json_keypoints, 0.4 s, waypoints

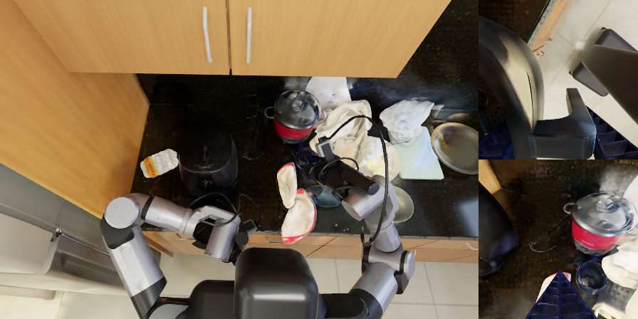R 504 -179 258, 74 43 -53, 50 -87 -1, 0. L 213 84 83, 5 -5 -100, -82 -57 -1, 69. Camera 57 36 1122, 44 2 -90, 3 -100 -1
{"right": {"points": [415.7, -230.2, 321.0, 499.0, -170.3, 258.0, 509.0, -187.7, 257.9]}, "left": {"points": [207.5, 90.6, 202.4, 176.7, 59.0, 82.2, 250.3, 109.9, 83.2]}}

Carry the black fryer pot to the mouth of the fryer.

{"right": {"points": [437.3, -178.8, 337.9, 514.6, -109.5, 277.0, 526.4, -125.6, 277.0]}, "left": {"points": [207.8, 150.1, 202.4, 176.2, 141.5, 84.4, 223.9, 147.8, 81.1]}}
